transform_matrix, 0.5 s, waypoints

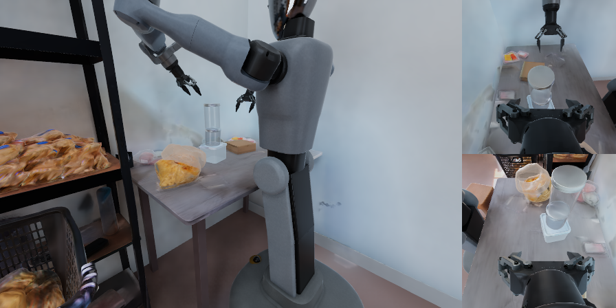R 430 -219 275, 0 50 -87, 100 0 0, 102. L 501 69 377, -5 -65 -76, -100 9 0, 103. Camera -383 712 397, 67 -68 -30, -72 -70 0
right matrix: -0.001 1.000 -0.003 0.430 0.867 0.003 0.499 -0.219 0.499 -0.002 -0.867 0.275; gripper: 0.102
left matrix: -0.069 -0.996 -0.054 0.501 -0.755 0.088 -0.650 0.069 0.652 -0.004 -0.758 0.377; gripper: 0.103

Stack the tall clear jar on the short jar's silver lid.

right matrix: -0.002 1.000 -0.001 0.430 0.867 0.003 0.499 -0.219 0.499 0.000 -0.867 0.275; gripper: 0.103
left matrix: -0.070 -0.996 -0.052 0.502 -0.756 0.087 -0.649 0.071 0.651 -0.006 -0.759 0.377
